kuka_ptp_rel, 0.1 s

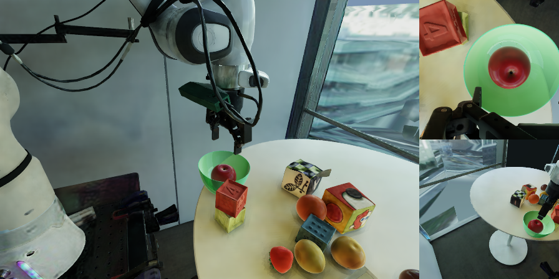R joints 9 -8 -3 -147 0 141 -7, 440 56 150, 0 0 -100, -27 96 0, 87. Camera 226 -362 429, 33 81 -48, 93 -36 2

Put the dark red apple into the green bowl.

GRIP(87.6)
